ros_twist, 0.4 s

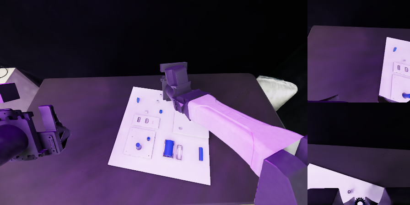R 553 -97 65, 80 6 -60, 6 -100 -2, 17. L 333 243 231, 73 -1 -68, -1 -100 0, 74. Camera 210 -1 554, 52 -5 -85, -9 -100 0

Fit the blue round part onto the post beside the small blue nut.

right_twist: {linear: {x: -0.002, y: 0.006, z: -0.040}, angular: {x: -0.02, y: 0.06, z: 0.01}}
right_gripper: {position: 0.000}
left_twist: {linear: {x: 0.000, y: 0.000, z: 0.000}, angular: {x: 0.00, y: 0.00, z: 0.00}}
left_gripper: {position: 0.074}
